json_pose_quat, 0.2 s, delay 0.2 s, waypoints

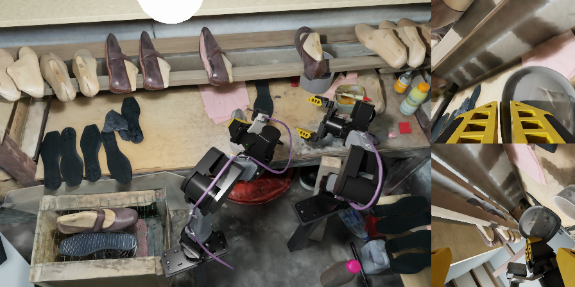R 264 -257 175, 80 57 -20, -50 45 -74, 92. L 324 -29 173, 98 9 -15, -2 -78 -62, 8. Camera -264 261 1104, 49 -18 -86, -35 -94 0
{"right": {"position": [0.264, -0.257, 0.175], "rotation": [0.630, -0.518, 0.574, -0.072], "gripper": 0.092}, "left": {"position": [0.324, -0.029, 0.173], "rotation": [0.246, -0.728, 0.218, -0.602], "gripper": 0.008}}

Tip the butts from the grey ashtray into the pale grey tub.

{"right": {"rotation": [0.630, -0.516, 0.575, -0.074], "gripper": 0.093}, "left": {"position": [0.315, -0.023, 0.164], "rotation": [0.296, -0.695, 0.224, -0.616], "gripper": 0.000}}
